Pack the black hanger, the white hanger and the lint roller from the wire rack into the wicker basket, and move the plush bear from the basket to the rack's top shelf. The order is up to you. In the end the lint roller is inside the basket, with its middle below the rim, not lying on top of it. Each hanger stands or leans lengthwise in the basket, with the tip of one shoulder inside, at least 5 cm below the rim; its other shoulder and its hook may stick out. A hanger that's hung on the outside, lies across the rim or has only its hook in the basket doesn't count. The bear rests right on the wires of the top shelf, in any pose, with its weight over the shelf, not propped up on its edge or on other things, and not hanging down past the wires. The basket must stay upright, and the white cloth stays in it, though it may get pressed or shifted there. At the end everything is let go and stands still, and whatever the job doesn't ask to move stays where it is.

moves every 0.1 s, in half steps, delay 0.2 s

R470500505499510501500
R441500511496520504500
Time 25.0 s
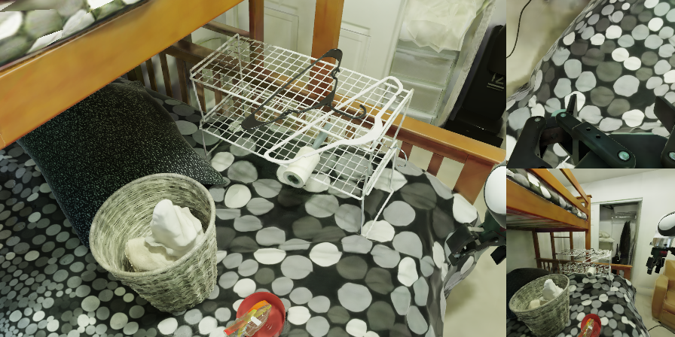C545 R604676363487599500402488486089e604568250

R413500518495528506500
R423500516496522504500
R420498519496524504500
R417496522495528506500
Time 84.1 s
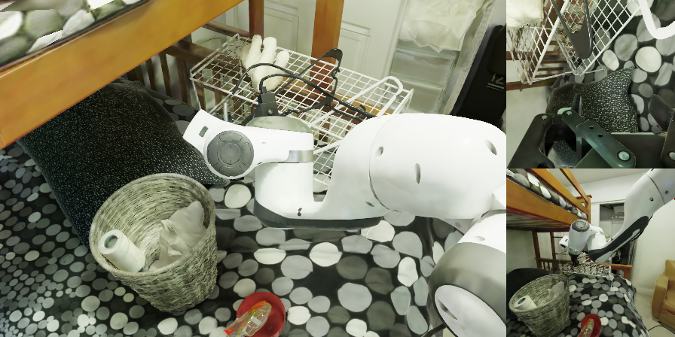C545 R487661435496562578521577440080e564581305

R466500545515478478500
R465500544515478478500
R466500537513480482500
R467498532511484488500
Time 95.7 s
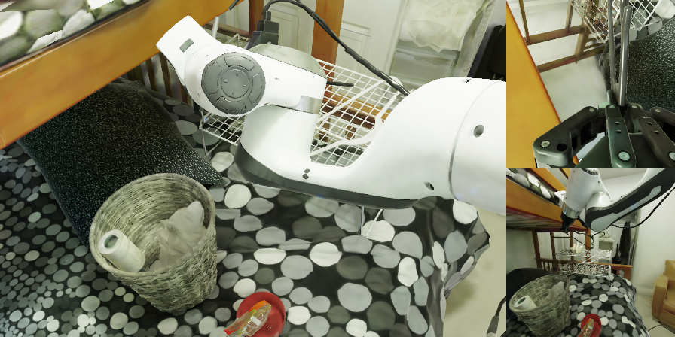C545 R472604424475547585485585449007e575572292

R474390446492520556493
R475396450492520556494
R475398453492520556493
R481410455492520556494
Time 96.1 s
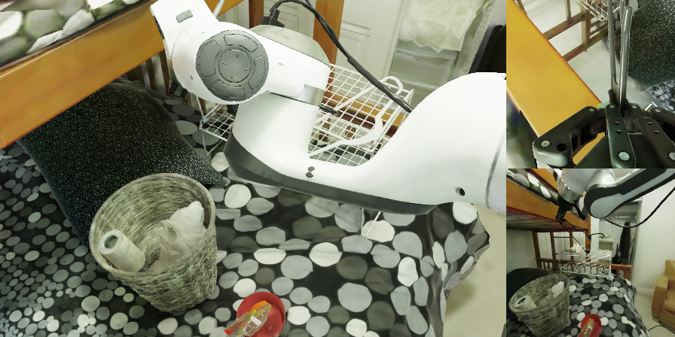C545 R468590415469543585460575447007e579570288

R484418455491520554494
R490430458491520554494
R495438458491522554494
R502450456489522553494
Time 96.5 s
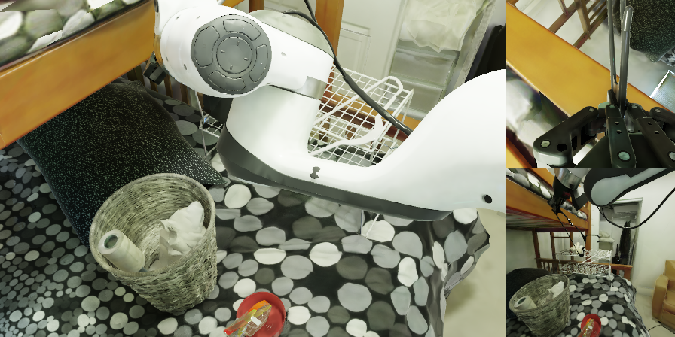C545 R464581407464540585438558447007e581568285

R510462454489522553494
R517478453487522553494
R524490451485522552494
R529500451485522552493
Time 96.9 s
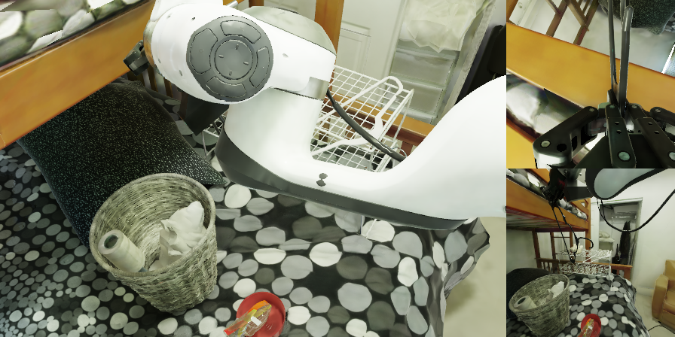C545 R463577401462537585421535450007e583568282

R533506449485522552494
R533508452485520549494
R532508456486518544494
R530502462489516539494
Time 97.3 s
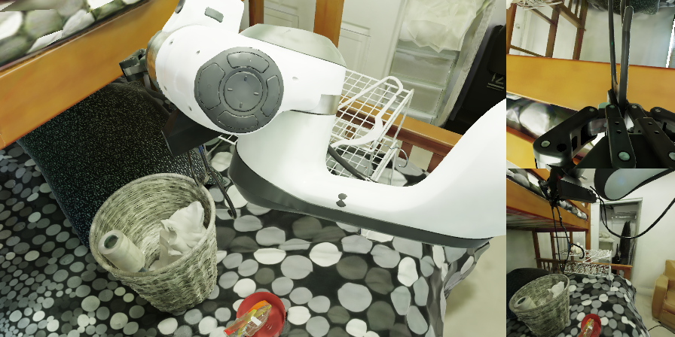C545 R465580395462536585411510456007e587566279

R524494474494512527494
R522490479497510524494
R519488482498508523494
R519490482498508523494
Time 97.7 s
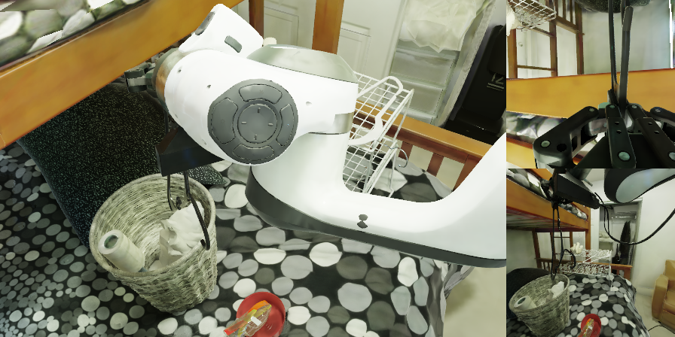C545 R467583390461536585408494461007e591566276

R516490482498508523494
R516488482498508523494
R515486484498508520494
R515484489501506514494
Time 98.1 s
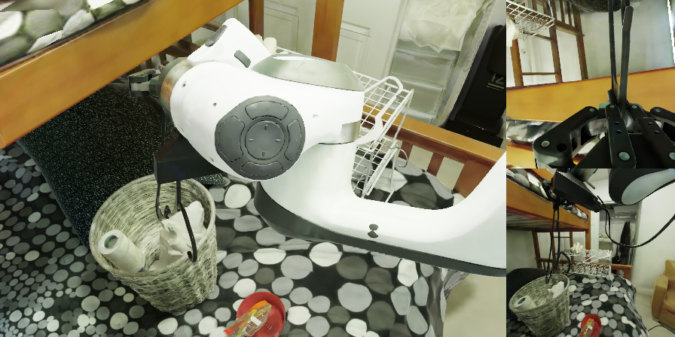C545 R468585388461536585408485464007e593566274

R514480494503504511494
R513478498503504508494
R511478500505502507494
R510476501505502507494
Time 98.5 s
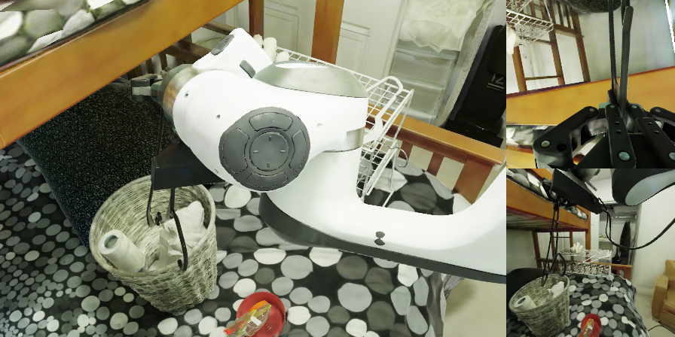C545 R469586386461536585408481466007e594565273

R510476501505502507494
R509480502503502506494
R506486503
R503494503
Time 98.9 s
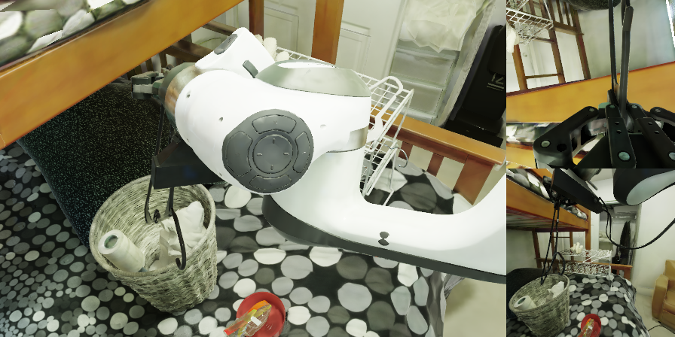C545 R469584386461534586408479466007e595565273

hold
R497502500
R496502499
R496502499
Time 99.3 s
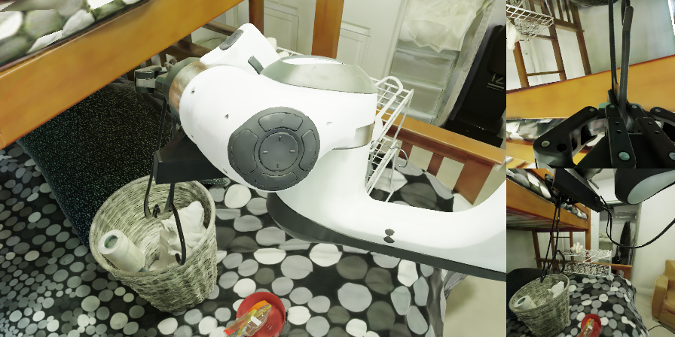C545 R470583386461533586408478467007e595565273

hold
hold
hold
hold
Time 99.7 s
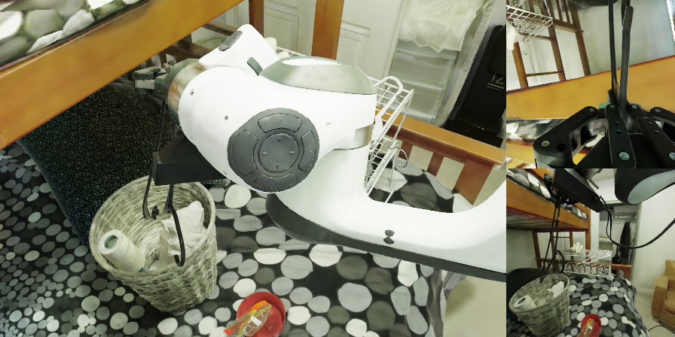C545 R470583386461533586408478466007e595565273

R492524520494496497494
R486546539488494495494
R478566556483488492494
R475558551483488492494
R468556555483486492494
R463552555483486492494
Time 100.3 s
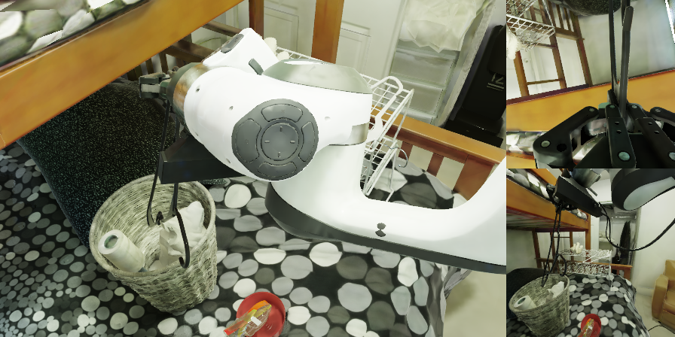C545 R470592392460540583409478466007e592566276

R459554563483484492494
R461542554487486493494
R461544560487486493494
R459546563487486493494
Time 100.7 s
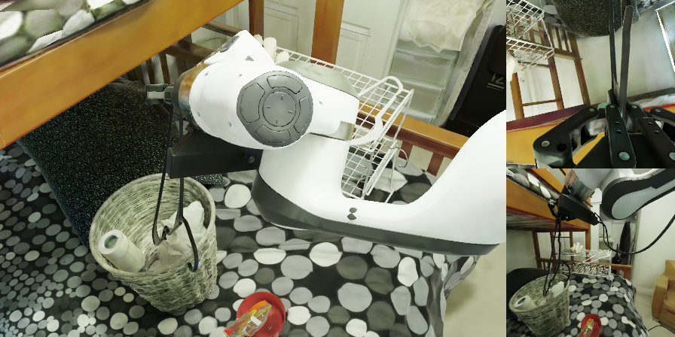C545 R468601399457549576410478463007e587567281

R459552568486484492494
R463540561490486493494
R461544562488486495494
R463548567488488495494
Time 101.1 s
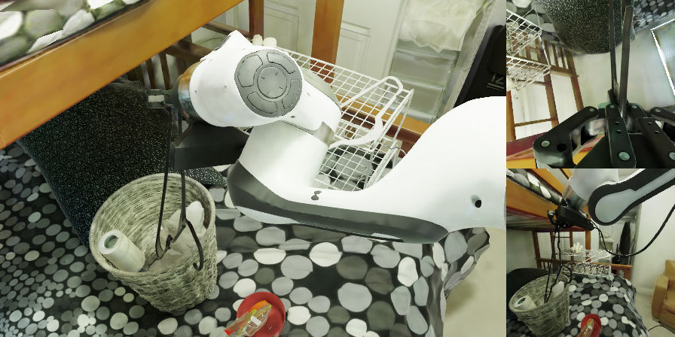C545 R464611405455558568411478460007e580569286

R465556574486486495494
R470542562490490496494
R470548562490490496494
R470556559487488493494
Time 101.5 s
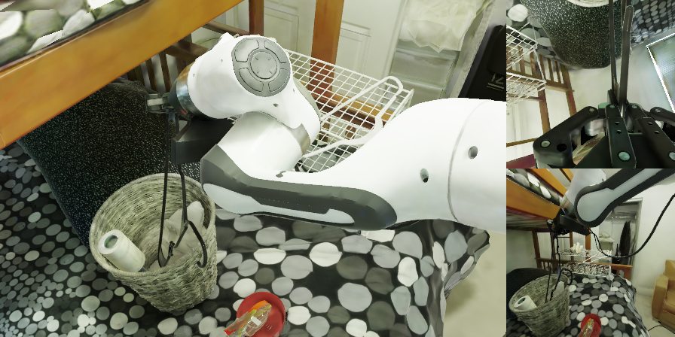C545 R461620412453564561413477457007e574572292

R467566562484488494494
R472546553487490496494
R471550555487490496494
R470556554487488496494
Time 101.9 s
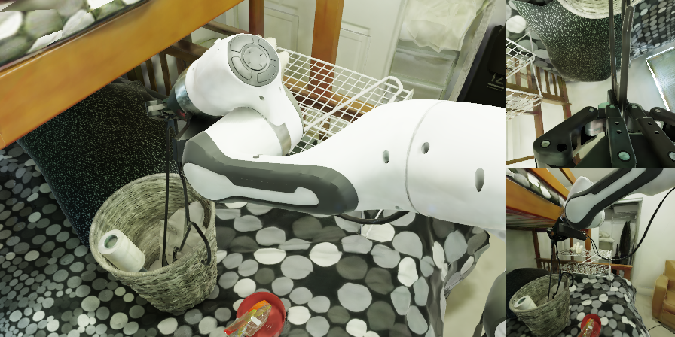C545 R458629418453569555413477455007e568576298

R467566557484488496494
R466574561483488498494
R464580562483488498494
R463578561483488498494
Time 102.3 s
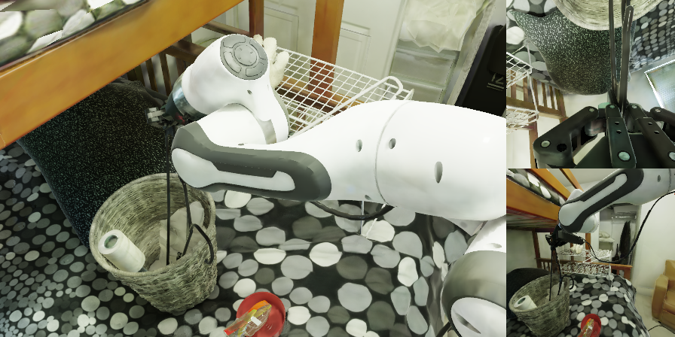C545 R455639423454574548414477454007e564582305

R463578561483488498494
R463578561483486501494
R466570558485488502494
R468566555485488502494
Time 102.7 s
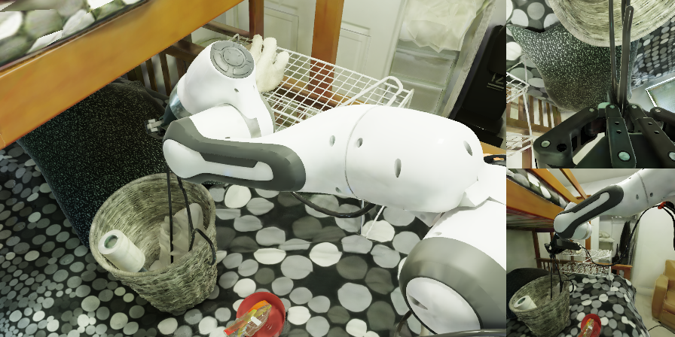C545 R452653428455580540415477452007e559590314

R471558549487490502494
R473550544489490503494
R479534538492492506494
R484528535492492506494
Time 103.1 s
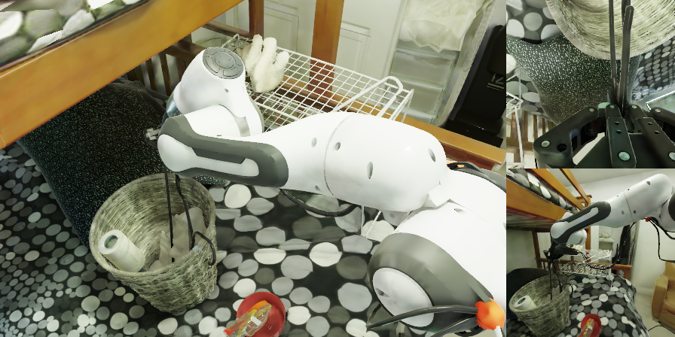C545 R448663432456583534417476450007e555600320

R488522530492492506494
R490518529493494505494
R491516527493494505494
R491518524495494506494
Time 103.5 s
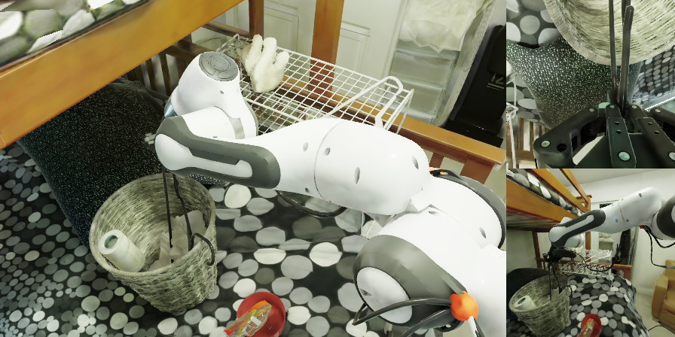C545 R447668434456584531417476450007e553606324

R492518523495494506494
R495518523495494506494
R495516523493494505494
R498510520495494506494
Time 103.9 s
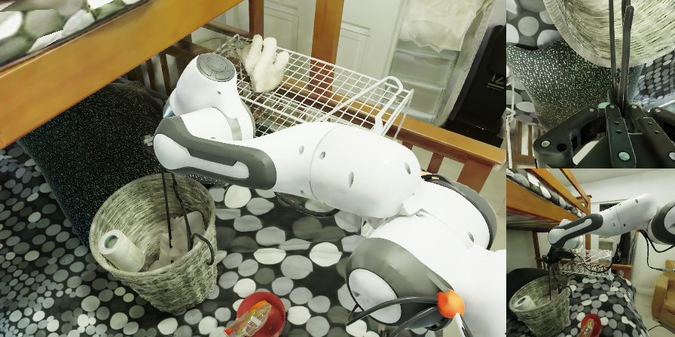C545 R446671435456585530417475449007e552609326

R499508518495494506494
R501506517495496506494
R502506515496496507494
R501504514496496507494
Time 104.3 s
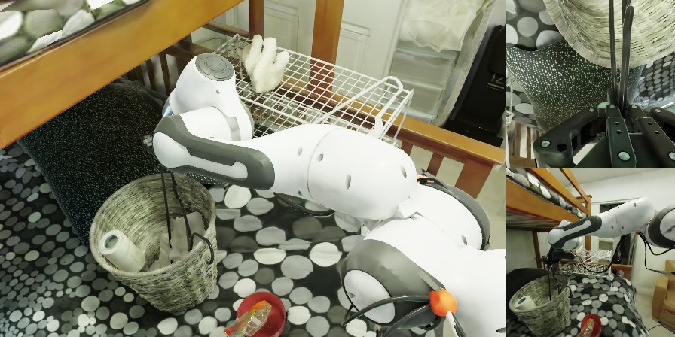C545 R445671436456585529418475449007e551612327

R501504514496496507494
R502504513497496506494
R500502511
R500500506
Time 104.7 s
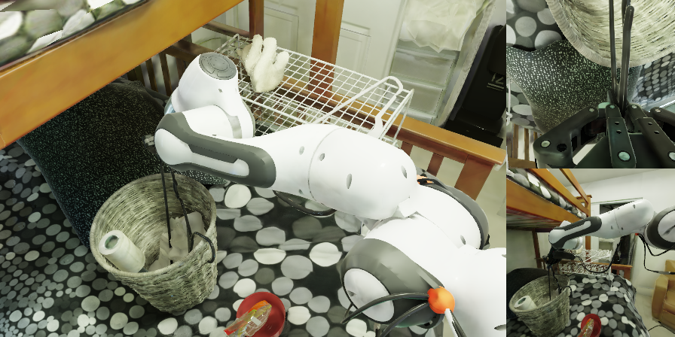C545 R445672437454585527419473448007e551613328

R499500501
hold
hold
R500498500501500499539
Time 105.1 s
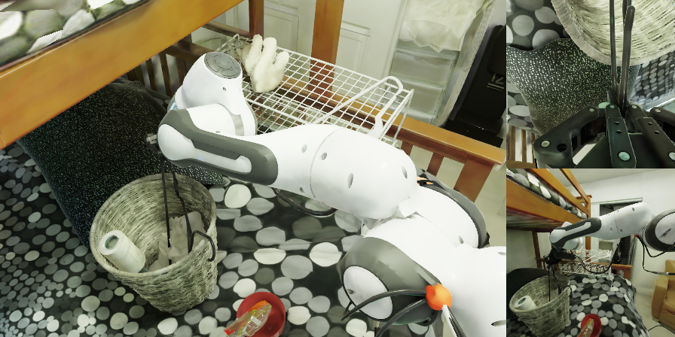C545 R445672438453584526420471448007e552614329

R500496500501502499539
R500496500501502499536
R500496500499502499527
R501496499499502499517
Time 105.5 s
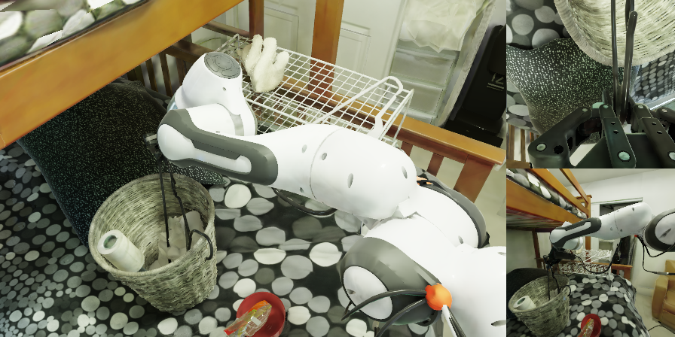C545 R445672438453584526420472447028e552614329

R501498499499502499508
hold
hold
hold
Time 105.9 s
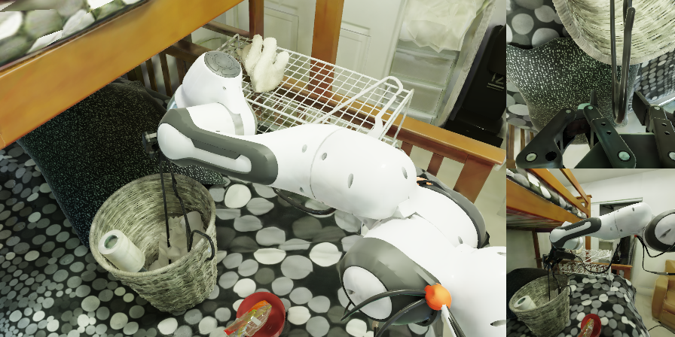C545 R445672438453584526420472447046e552614329

hold
hold
hold
R529468483501502499500
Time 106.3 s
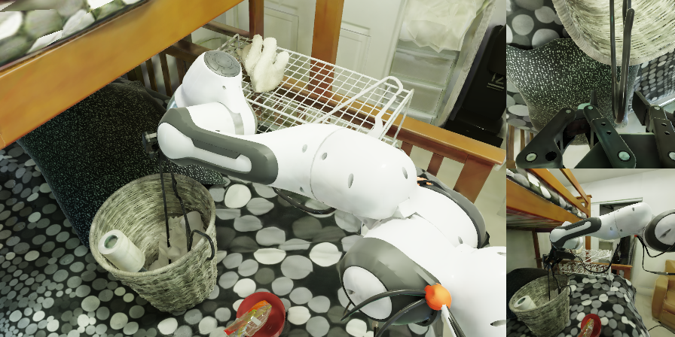C545 R445672438453585526420472447046e552613328

R555438467
R575426457512496492500
R589428448519490488500
R593446444529482480500
R591466443537478474500
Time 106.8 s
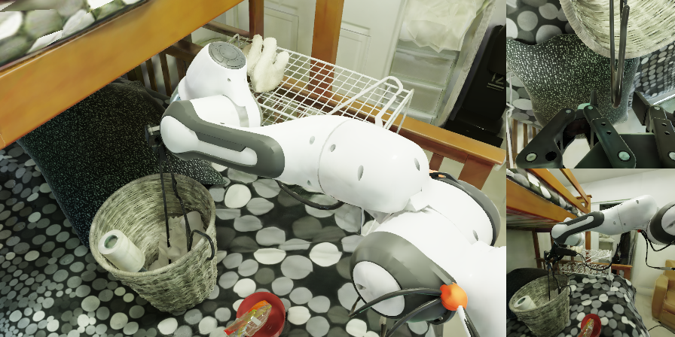C545 R450663437454584529420474446046e555605325

R590480444541476473500
R585484443543474471500
R584484441544472470500
R583480440544472470500
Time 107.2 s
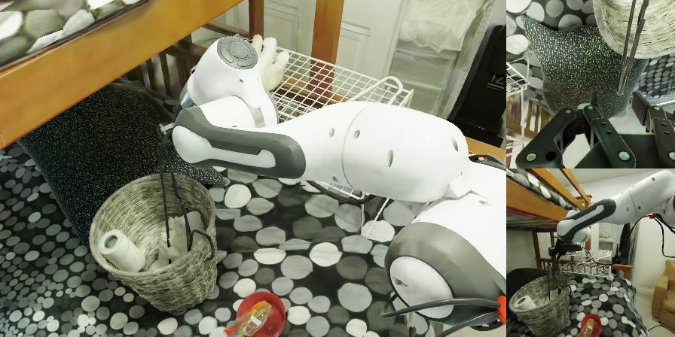C545 R459657434460582541423494436046e561592317

R583478440543472471500
R581478439543472471500
R578480439538472470500
R574482438538472470500
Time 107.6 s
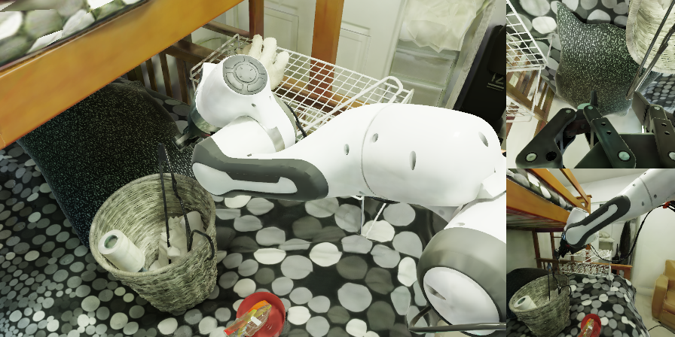C545 R468653431466577554432520430046e565584310

R568486438534474469500
R565488438533474470500
R560492438528474469505
R558494440526474469505
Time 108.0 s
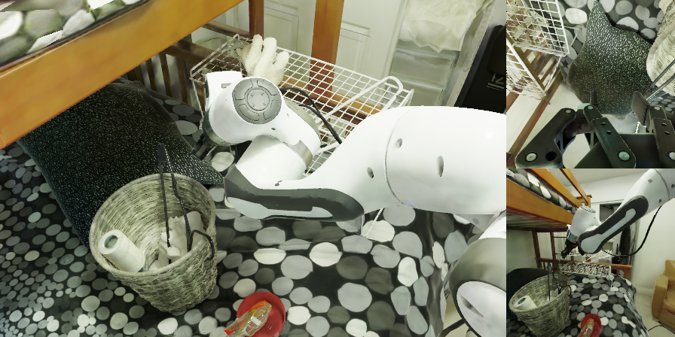C545 R478650429473570566446545429046e569578303

R556498440524474468506
R551500441523474467500
R547504440521476465505
R547508440518476462500
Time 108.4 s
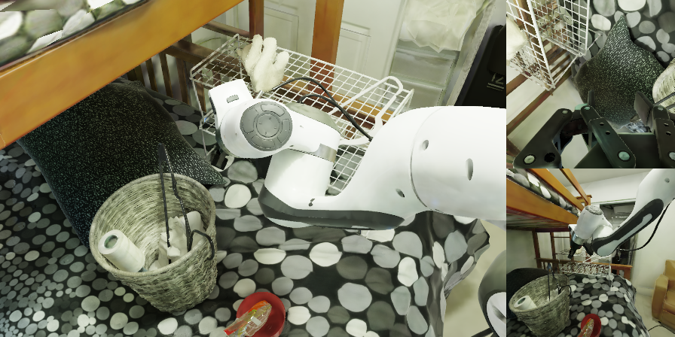C545 R486648426478564574464565433053e573575298

R547512443518478460507
R547514443515480457500
R546518444515482454507
R546520444515482454500
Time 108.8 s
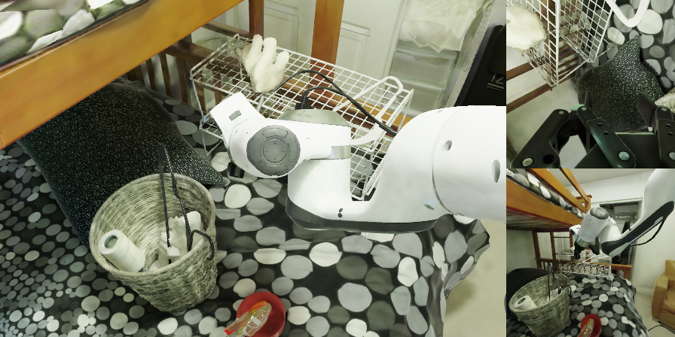C545 R493648424484559579484578439060e576572295

R545522446515480451508
R545522446514480450500
R533518449507482463500
R531516449506482464500
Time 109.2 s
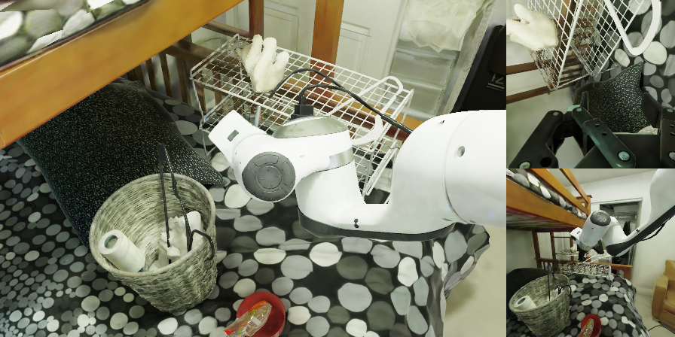C545 R499650422494554584506584447069e577571292

R529516451507482466500
R528518452507484466500
R519518453502486474500
R517516453500486476508
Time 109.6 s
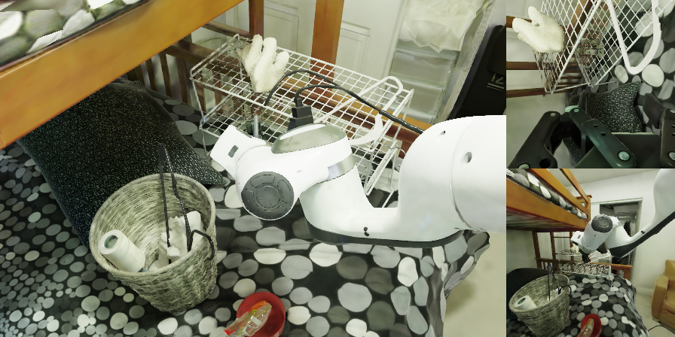C545 R503650421498549587521585452069e579570291

R517514455502486477508
R518514454502484474506
R519516453503484473500
R517516453502486474500
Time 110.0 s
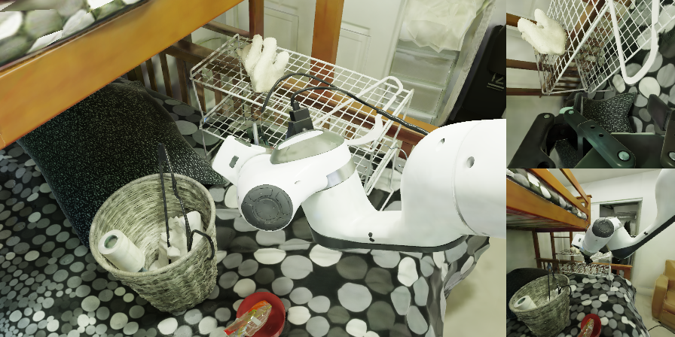C545 R506651420501547588530584455077e579570290

R510516454501488482500
R505514456498488487500
R501514457497488492500
R500512459495490493500
